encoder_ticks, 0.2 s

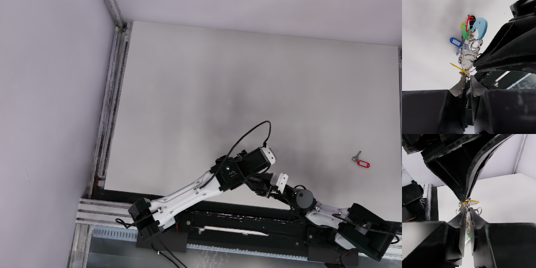R joints 60 91 20 84 -11 3, 170 57 194, 30 93 23, 95 -31 -1, 1. L joints -56 83 85 -73 -7 -1, 175 88 213, 28 -21 -94, -79 -60 -10, 3. Camera 11 173 1369, 23 3 -97, 11 -99 0
2726,3087,2274,3006,1920,2086,1,1413,2997,3010,1223,1971,2041,3

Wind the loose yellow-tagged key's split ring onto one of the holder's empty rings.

2722,3088,2274,3014,1921,2090,0,1415,3010,3017,1217,1970,2043,0
